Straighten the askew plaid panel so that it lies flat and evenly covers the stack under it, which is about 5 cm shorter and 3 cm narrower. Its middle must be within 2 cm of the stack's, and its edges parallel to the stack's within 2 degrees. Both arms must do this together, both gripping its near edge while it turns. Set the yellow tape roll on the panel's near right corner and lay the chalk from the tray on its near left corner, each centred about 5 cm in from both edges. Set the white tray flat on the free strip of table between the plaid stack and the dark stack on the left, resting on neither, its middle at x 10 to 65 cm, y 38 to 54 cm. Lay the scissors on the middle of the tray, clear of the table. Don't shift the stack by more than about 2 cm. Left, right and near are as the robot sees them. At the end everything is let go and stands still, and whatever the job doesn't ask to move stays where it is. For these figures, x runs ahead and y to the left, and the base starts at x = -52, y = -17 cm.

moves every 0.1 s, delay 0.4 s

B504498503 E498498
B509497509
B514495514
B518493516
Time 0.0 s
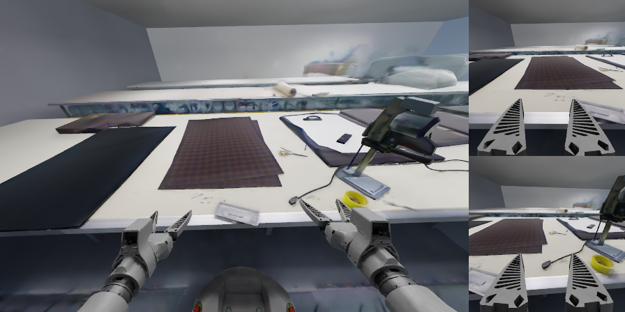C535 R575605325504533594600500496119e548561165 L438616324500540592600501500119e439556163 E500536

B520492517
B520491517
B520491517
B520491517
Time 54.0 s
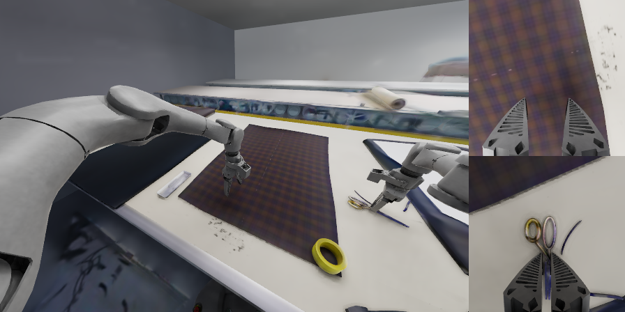C535 R672652353500600499575500566019e611557294 L493644379498600499433498426100e449511322 E500536

R503468500e533478469
R503478497
R502491499
hold
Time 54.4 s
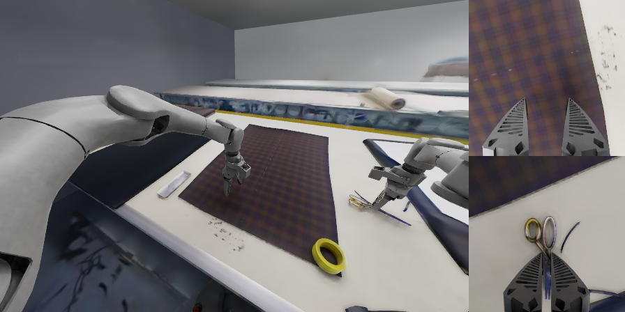C535 R672647353499600498574502567019e613555293 L493644379499600499433498426100e449511322 E500536

hold
hold
hold
hold
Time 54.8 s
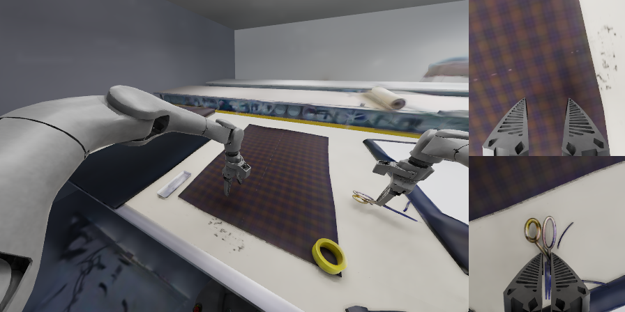C535 R673640353500600499574501567019e620550286 L493644379499600499433498426100e449511322 E500536

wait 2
B504504503
B507508506
B510512508
B512515510
B514517510
B514518510
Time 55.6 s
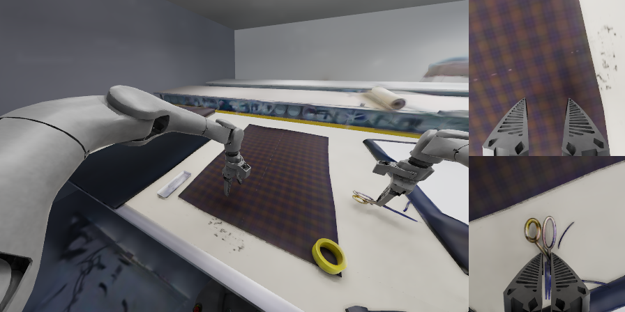C535 R672641353500600499574501567019e620550287 L493644379499600499433498426100e449511322 E500536

B514518510
B514518511
B514518511
B514517511
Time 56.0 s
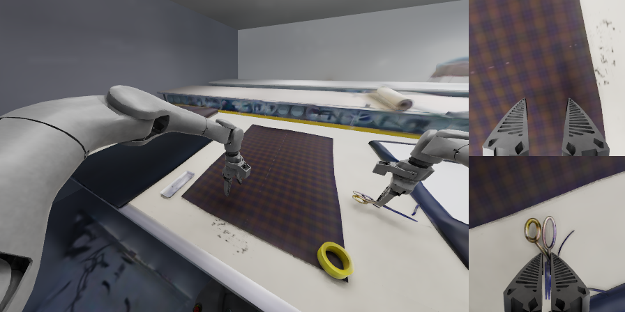C535 R677646351500600499575501567019e624555285 L498650378498600499432498426100e453516321 E500536

B515517511
B515517511
B515517511
B514518510
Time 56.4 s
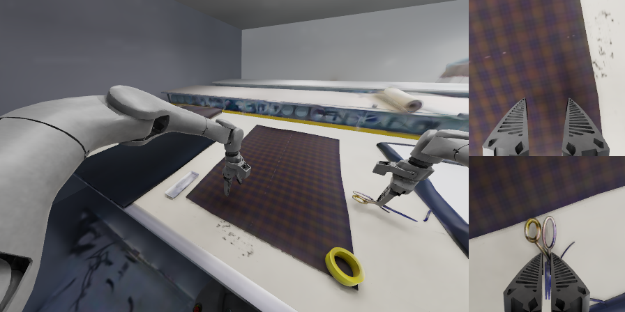C534 R674641349500600499575501567019e621550283 L495645377499600499432498426100e451511320 E500536

B514518510
B514518510
B514518511
B514517511
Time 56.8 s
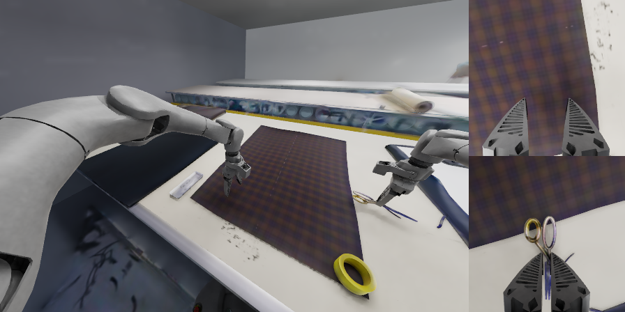C535 R671640352500600499574501567019e618549285 L492644379499600499433498426100e448511322 E500536

B514517511
B515517511
B515517511
B515518511
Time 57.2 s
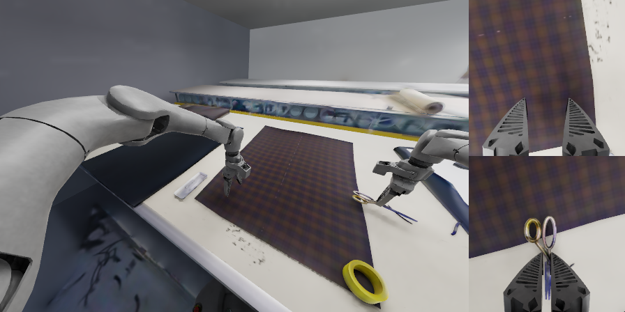C535 R672641347500600499575501566019e619550281 L493645375498600499432498427100e449512318 E500536

B515518511
B514518510
B514518510
B514517510
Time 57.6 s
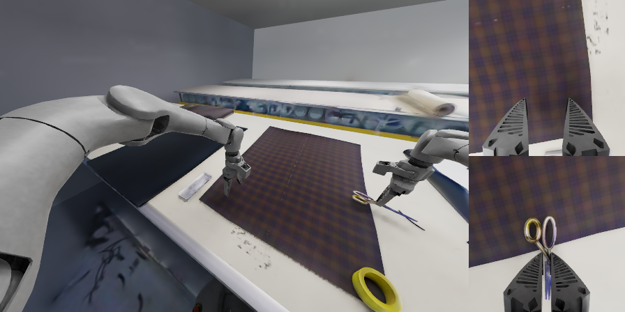C535 R670643350500600499573501568019e619553283 L491647373499600499434498425100e448514315 E500536

B514517511
B514517511
B514517511
B515517511
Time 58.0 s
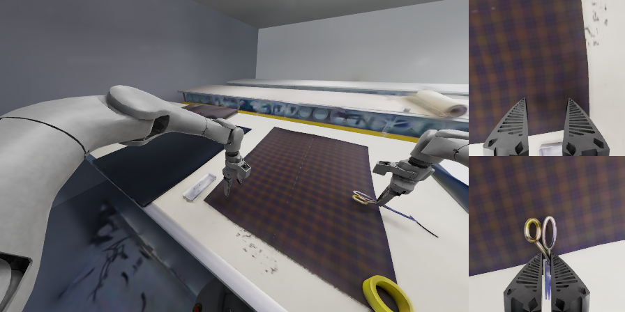C535 R674643349500600499574501567019e621552283 L495646376499600499433498426100e451513318 E500536

B515517511
B515517511
B515518510
B514518510
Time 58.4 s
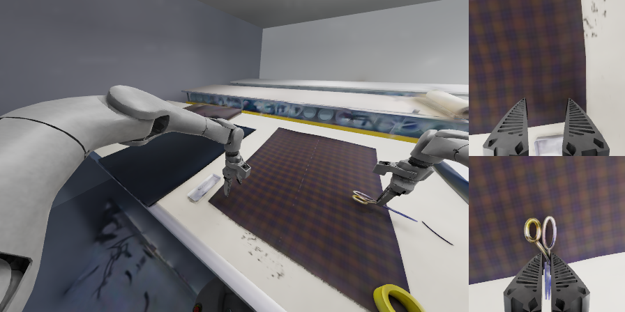C535 R671644350500600499573501568019e619553283 L492647374499600499434498425100e448514316 E500536

B514518510
B514517511
B514517511
B514517511
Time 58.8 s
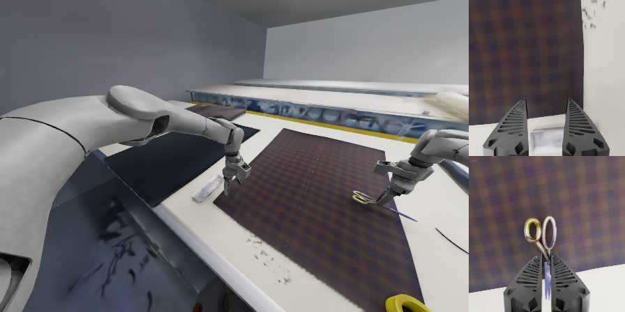C535 R674644351500600499574501567019e621554284 L495648377499600499433498426100e451515320 E500536

B514518511
B514518511
B514518511
B514518510
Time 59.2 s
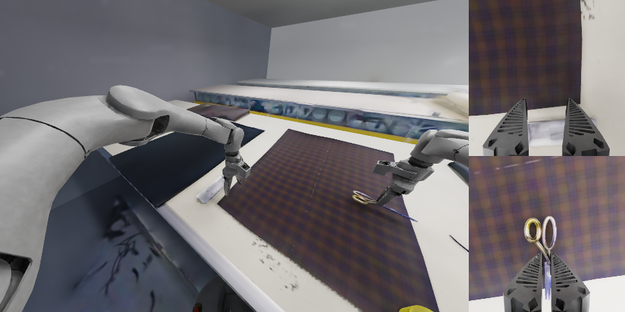C535 R677640351500600499574501567019e624550285 L498644378499600499433498426100e454511321 E500536

B513518510
B513518511
B513518511
B513518511
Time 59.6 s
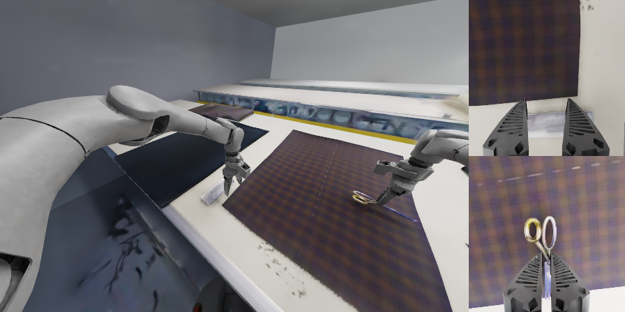C534 R672641348500600499575501566019e619551283 L494645377498600499432498427100e449512321 E500536

B512519510
B512519510
B512519511
B512519511
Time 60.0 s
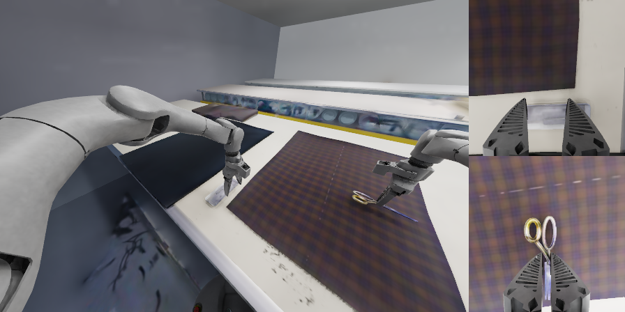C535 R674643350500600499574501567019e622553284 L495647376499600499433498426100e451514319 E500536

B512519511
B512519511
B512519510
B512519510
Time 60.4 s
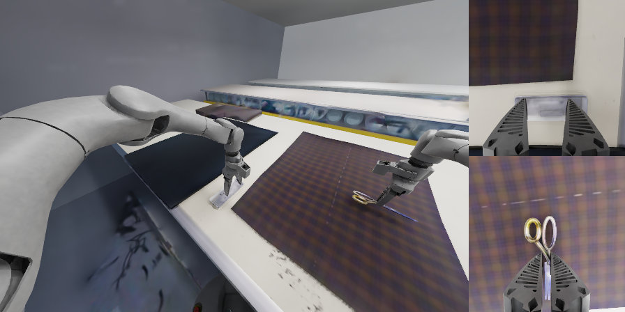C536 R673645350500600499574501568019e621554283 L494648375499600499433498425100e450515318 E500536

B512519510
B509515508
B506511505
B504508502
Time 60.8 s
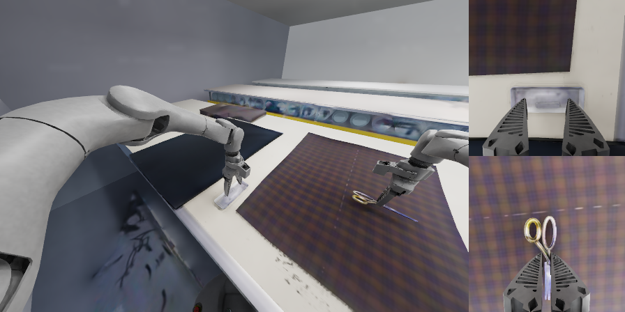C535 R679645353500600499574501567019e626554287 L500649379499600499433498426100e456515322 E500536

B502505501
hold
hold
hold
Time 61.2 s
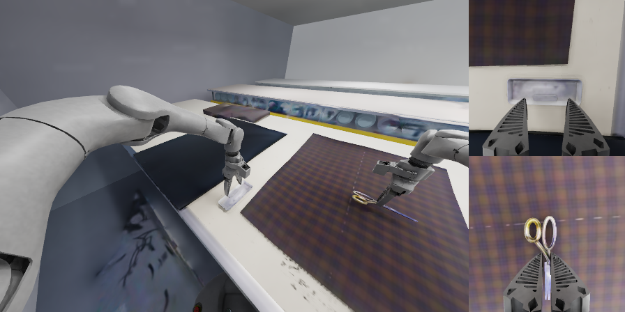C534 R673641352500600499574501567019e621551286 L494645378499600499433498426100e451512321 E500536

L501508502
L502515504
L502518503
L501515502
L500512502
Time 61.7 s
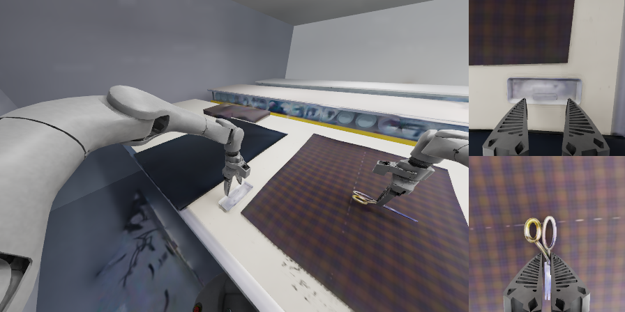C534 R673642352500600499574501567019e621551286 L494645378499600499433498425100e451512321 E500536

L499510501
L499509500
L499508499
L499507499
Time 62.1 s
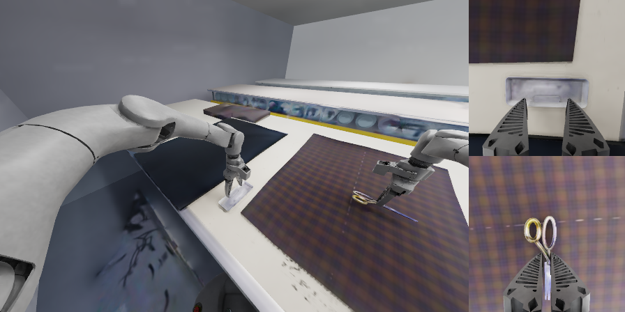C534 R673642352500600499574501567019e621551286 L495651380499600499434499425100e453517321 E500536

L499507500e506501500
L499507500e507501500
L503502500
L502500500500500500461
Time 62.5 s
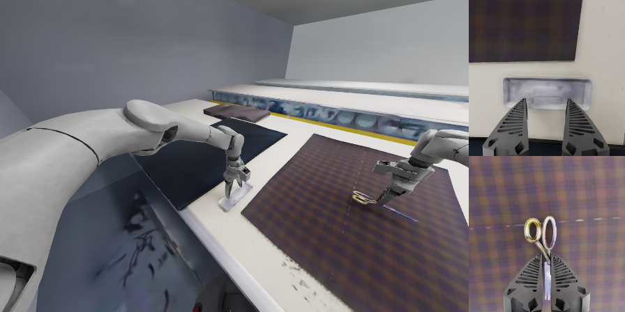C534 R673642352500600499574501567019e621551286 L495653380499600499434499425100e454519321 E500536

L501500500500500500461
L501500499500500500480
L500500499500500500495
L500500499500500500495
